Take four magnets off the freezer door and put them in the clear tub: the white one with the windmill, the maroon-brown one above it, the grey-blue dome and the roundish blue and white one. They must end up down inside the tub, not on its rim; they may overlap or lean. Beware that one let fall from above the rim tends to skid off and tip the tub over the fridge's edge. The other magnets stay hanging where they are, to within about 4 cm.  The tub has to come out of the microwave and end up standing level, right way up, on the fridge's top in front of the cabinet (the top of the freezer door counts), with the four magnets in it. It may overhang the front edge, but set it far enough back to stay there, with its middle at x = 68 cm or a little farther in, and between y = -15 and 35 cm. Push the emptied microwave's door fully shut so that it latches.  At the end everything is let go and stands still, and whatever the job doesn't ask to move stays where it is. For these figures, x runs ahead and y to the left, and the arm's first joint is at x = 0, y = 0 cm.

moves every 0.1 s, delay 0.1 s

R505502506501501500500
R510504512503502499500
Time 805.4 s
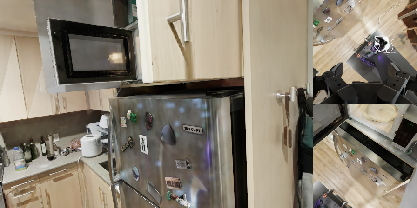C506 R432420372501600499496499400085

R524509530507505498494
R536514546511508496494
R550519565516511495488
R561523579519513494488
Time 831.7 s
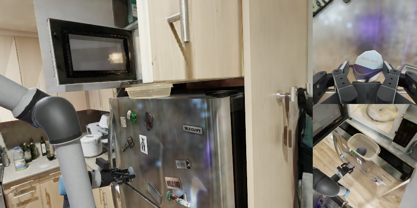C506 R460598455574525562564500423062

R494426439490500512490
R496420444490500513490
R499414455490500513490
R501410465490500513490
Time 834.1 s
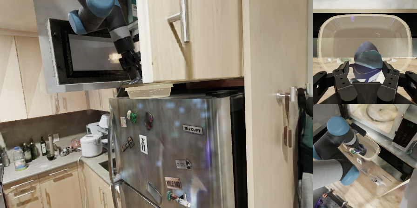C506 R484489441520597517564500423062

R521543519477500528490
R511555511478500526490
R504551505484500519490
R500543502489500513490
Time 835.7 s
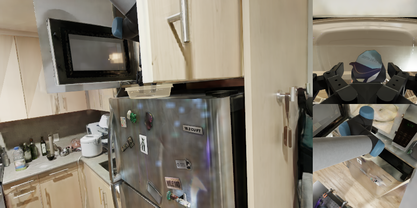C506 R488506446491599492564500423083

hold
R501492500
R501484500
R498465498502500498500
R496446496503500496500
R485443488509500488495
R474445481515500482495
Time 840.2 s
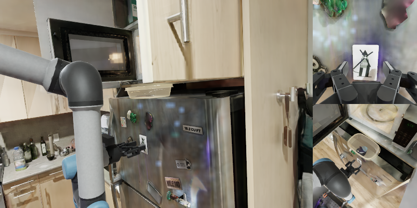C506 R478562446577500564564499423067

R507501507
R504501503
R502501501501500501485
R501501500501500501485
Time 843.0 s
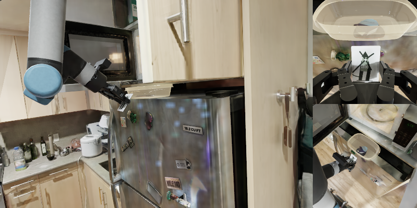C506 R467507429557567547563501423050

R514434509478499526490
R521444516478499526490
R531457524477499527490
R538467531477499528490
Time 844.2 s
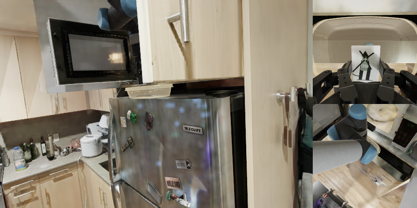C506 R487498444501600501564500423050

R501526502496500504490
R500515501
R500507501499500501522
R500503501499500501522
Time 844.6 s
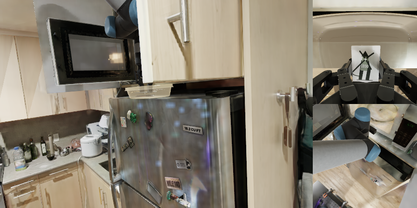C506 R488504445497600498564500423050

R500500501500500500522
R500500501500500500522
R500499501500500500517
hold
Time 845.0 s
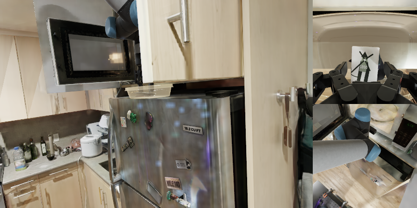C506 R488504445497600498564500423072

hold
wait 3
R500492499
R500484499
R496465496502500497500
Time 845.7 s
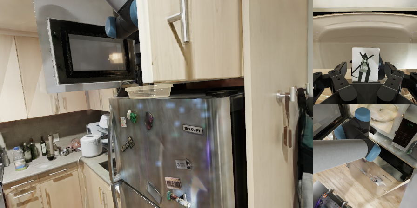C506 R487504445497600497564500423072

R493447492504500495500
R481447481512500486500
R470452471518500478500
R461470462526500469494
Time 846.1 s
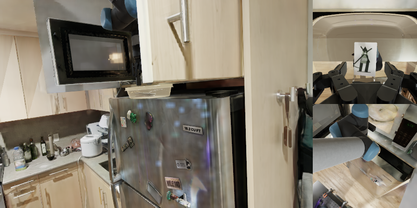C506 R485493442503600503564500423072

R465482465523500472494
R462493462526500469494
R469496469522500474490
R475509472525502473500
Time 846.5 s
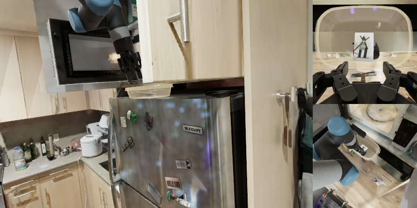C506 R476490434527593523564501423066

R481510478522502477500
R485521480525503475500
R487520483522502478500
R495535488526504476500
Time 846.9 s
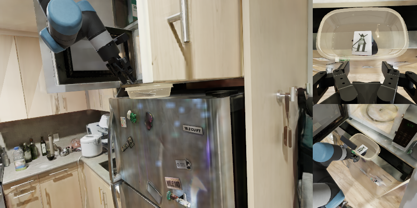C506 R472494429545580540563503422062

R498533491524503480500
R504548494529505477500
R503542495525504482500
R508557496531505477500
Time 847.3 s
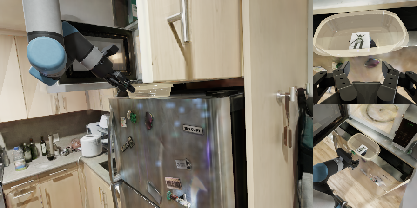C506 R473504428559560553561509421062

R511570497537506473500
R513577498540506471500
R512580497541507470500
R507567496534505475500
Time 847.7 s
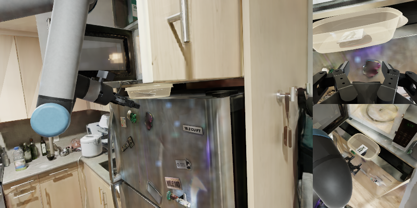C506 R478520428572528563560520423062

R503553495527504480500
R501535495518502487500
R500520496511502492500
R500510497506501496500
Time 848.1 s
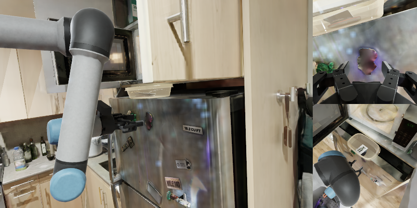C506 R478532428576503564561527426062

R500505498503501498500
R500502498
hold
hold
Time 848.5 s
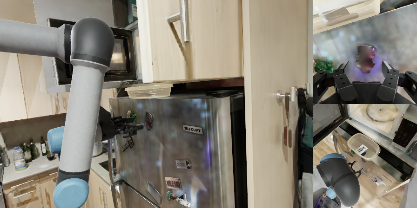C506 R478533427577500564561528426062

hold
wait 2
R505499504
R510499508500500501500
R521498517501500502500
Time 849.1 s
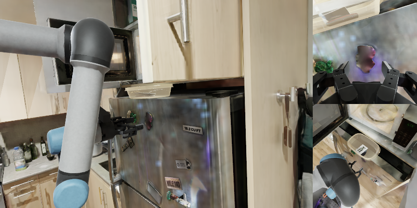C506 R479533427577500564561528426062

R530497525
R532497526
R530497525
R522497519
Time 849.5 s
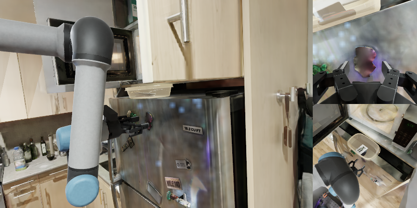C506 R485533432577501564561530426062

R514497513
R508497508
R505497505
R502497503501500500488
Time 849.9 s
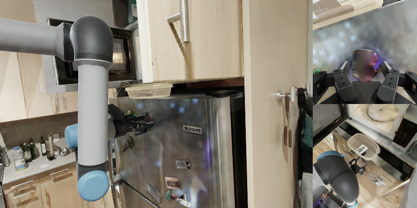C506 R488533435577501564561530426062

R500498501501500500488
R499499500501500500460
R497500498501500500460
R497500498500499500460
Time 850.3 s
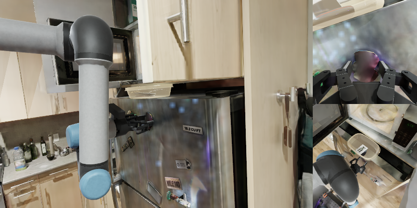C506 R489533435577500563560530426050

R496501496500499500460
R496501496500499500460
R497501496500500500460
R498501496500500500460
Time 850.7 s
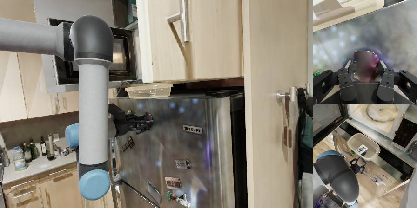C506 R488532435577500564561530427049

R498501497
R498501497
R498501497
R498501497
R499501498
R499501499
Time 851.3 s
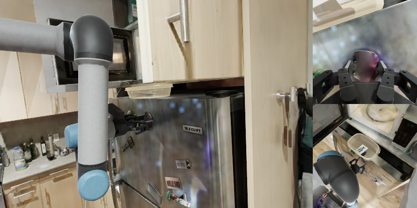C506 R488532435577500564561530427049

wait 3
R494501495
R489501491
R475494481497500504490
R462488472493500508490
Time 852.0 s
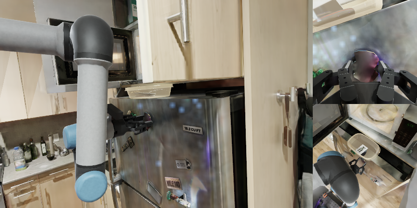C506 R486533433577501564561531427049

R454476468488500514490
R451465467484500518490
R459455475481499522490
R467447484478499523490
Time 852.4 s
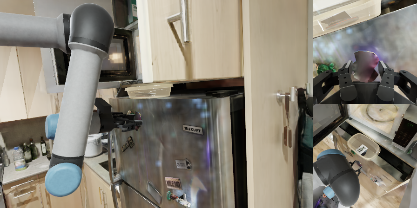C506 R475528425576517563557530423049

R477443493477498524490
R484440499476498524490
R487438503475497524490
R489437505475497525490
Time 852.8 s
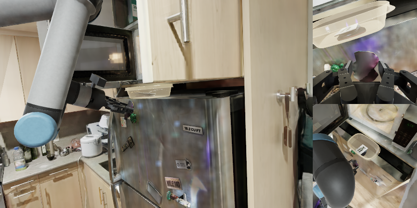C506 R471514424569543558552526419049

R491439507475497525490
R492440508475497525490
R497446512475497525490
R502450515475497525490
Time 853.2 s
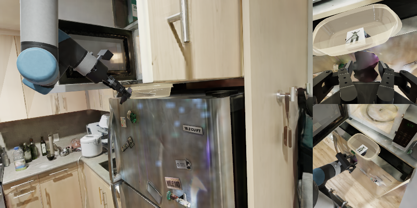C506 R470500426556568548550519415049

R510457520475497525490
R517462524475496525490
R527470530476496525490
R534476535476496525490
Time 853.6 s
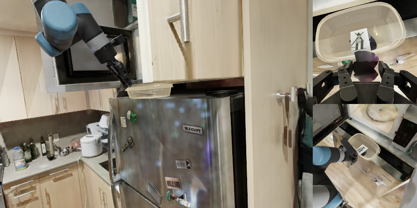C506 R473492431538586533548512413049

R540482539476495526490
R544486541476495526490
R541499537477496525490
R536511533478496525490
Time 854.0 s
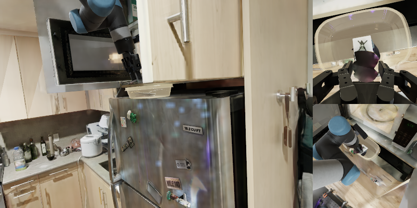C506 R483489440517597515550505413049

R524529523481497522490
R514543515483498520490
R507542508488499514490
R503537504492499509490
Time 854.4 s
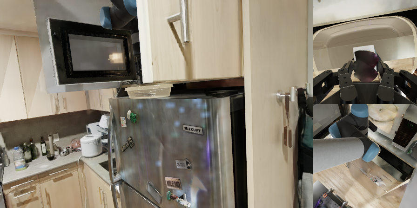C506 R488497445499600500551500414049

R501525502496500505490
R500514502498500502490
R499507502499500501522
R499502502499500500522
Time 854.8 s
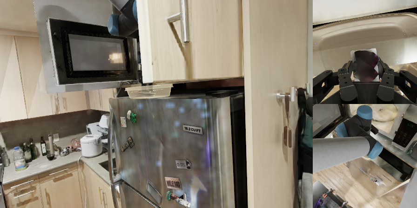C506 R489503446495600497551500414049

R499500502499500500522
R499499501499500500522
R500499501500500500517
hold
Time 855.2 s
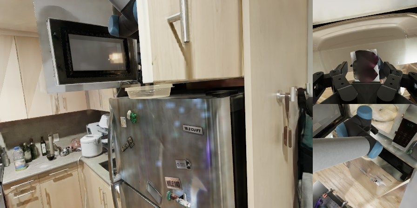C506 R489503446495600496551499414071

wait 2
R500492500
R500484500
R493465497501499498500
R488447494502499497500
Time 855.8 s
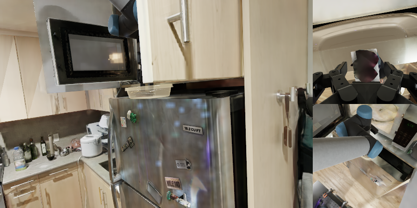C506 R488501446495600496551499414071

R468442485506498492489
R449443477509497487489
R428451468513496482478
R413459462516495478478
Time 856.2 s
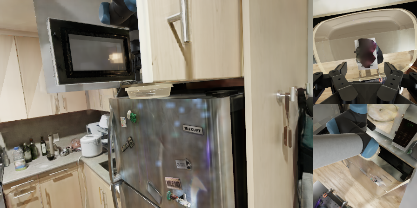C506 R480488442502600501552500415060

R403465457518495475477
R397469454519495473478
R394471453519494473477
R392471452519494472478
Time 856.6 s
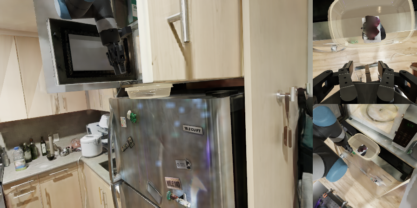C506 R457480432522596516556501417038

R392471452519494472477
R392471452520495472478
R390472459519496473479
R387472467519497473480
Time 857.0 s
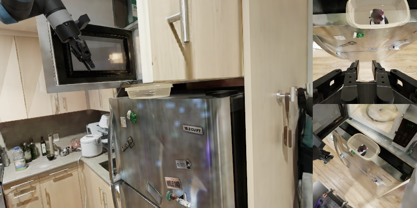C506 R432474421542585532560501420016

R388475490518500474485
R389477510517503476486
R397482536514506480494
R405487556512509483494
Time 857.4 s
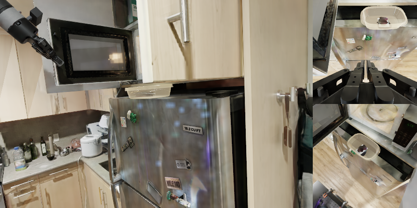C506 R405468420558569543560499420002

R413491572510510486500
R418494581509512488500
R437496581508511489500
R454497577507511490499
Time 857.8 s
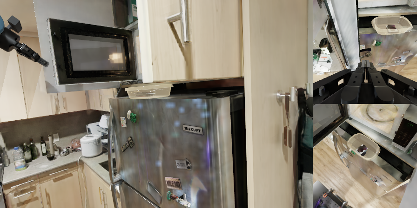C506 R385467437569559542552499415001

R487498566505510492499
R515498556504510493499
R529499542503508495499
R535499530502506496499
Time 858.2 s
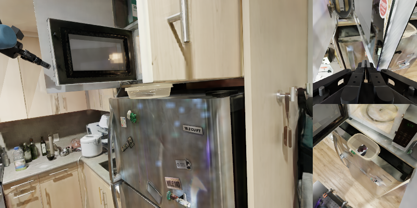C506 R382466453576552538545500411001

R528500518501504497499
R520500510501502498499
R512500505
R507499502
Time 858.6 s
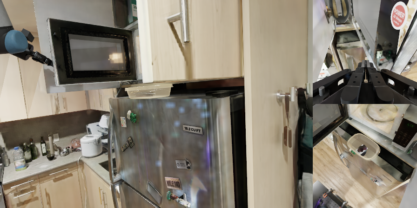C506 R388466458578550536542500409001

R504499500
R503499500
R502500500
hold
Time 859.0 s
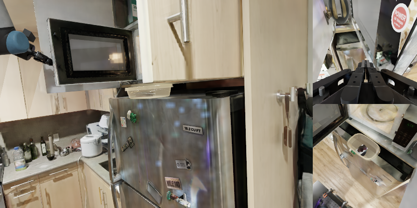C506 R389466458579550536542500409001

hold
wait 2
R501500497
R503500495
R508500488
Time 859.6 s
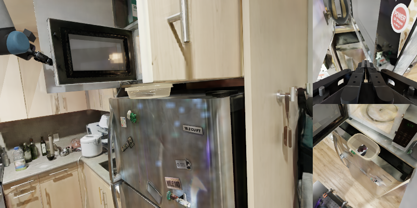C506 R390466458579550536542500409001

R513500483
R520499474
R526498467
R534498459500498500499
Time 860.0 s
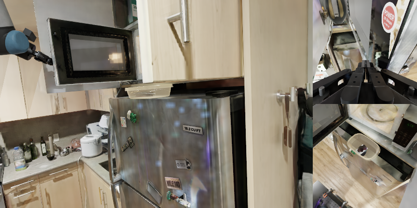C506 R393467453579550536542500409001

R540498454
R546498451500496500499
R551498451500496500499
R554497452500495500499
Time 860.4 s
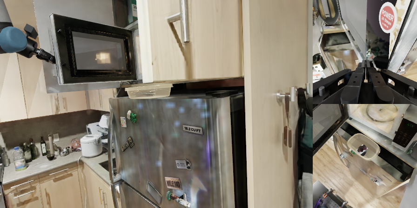C506 R403467442578550538544499410001

R557497454501495500499
R559497456501495500499
R561497459501495500499
R562497462501495499499
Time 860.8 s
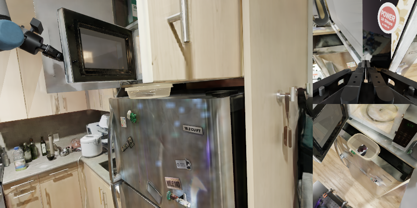C506 R418467432576551541548500412001

R564497465500495499499
R566498468500495499499
R567499471500495500499
R569499475500495500499
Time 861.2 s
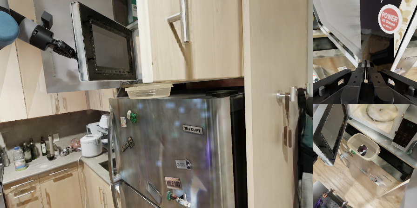C506 R434466424574550544551500414001

R570499478500496500499
R571500482500496500499
R571500485500496500499
R572500489500495500499
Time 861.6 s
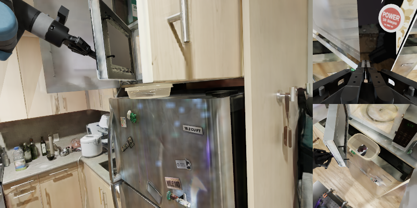C506 R451466419573550547554500416001

R573500493500495500499
R573500497500495500499
R574500500500495500499
R573500504500495500499
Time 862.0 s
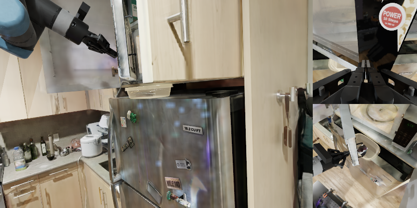C506 R468466418571550550558500418001

R573500507500495500499
R573501511500495500499
R572501515500496500499
R571501519500496500499
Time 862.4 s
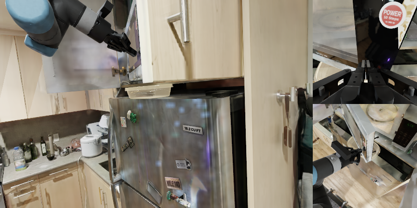C506 R486466420569550553561500421001

R570501522500496501499
R569500526500495501499
R567500529500495501499
R565500532500495500499
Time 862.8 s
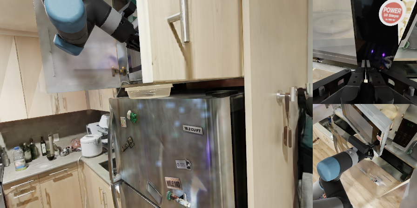C506 R503466426567550555564500423001

R562501535500495500499
R555501533500496500499
R547501531500496500499
R534501526
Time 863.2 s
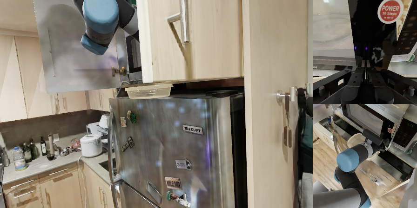C506 R517466434565550558566500425001

R524501520
R516501515
R511501512
R507501508
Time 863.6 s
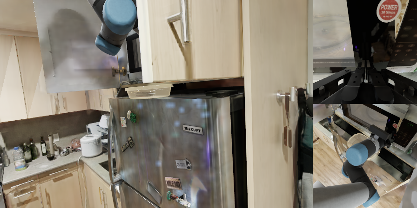C506 R523466438564549559567500426001

R504501506
R501501504
R500501503
R500500500
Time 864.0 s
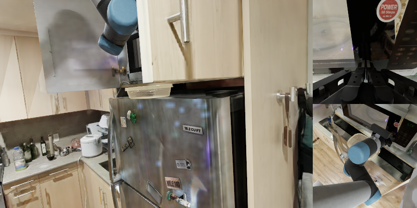C506 R524466439564549559568500426001

hold
R499500499
R498499499
R495499496
R495499496
R495499497
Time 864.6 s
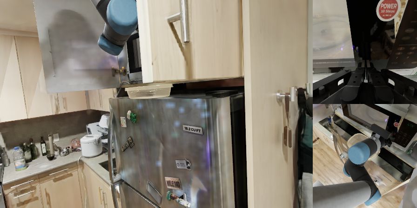C506 R524466438564550559568500426001

R497498498
R498498499
R499497499
R499497500
